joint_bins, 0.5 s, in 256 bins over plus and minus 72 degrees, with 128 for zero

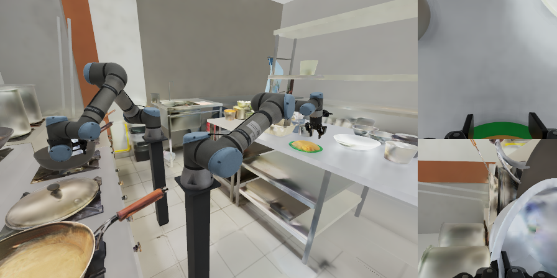R joints -41 -134 -82 -137 45 -95, 529 -238 119, 8 -99 -9, -1 9 -100, 7. L joints -261 -157 -29 -65 88 8, -970 352 62, -31 -1 -95, -1 100 0, 61. Camera 327 997 461, -49 -81 -33, -85 52 1

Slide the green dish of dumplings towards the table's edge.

128 135 123 145 131 115 125 128 133 114 137 128 128 177
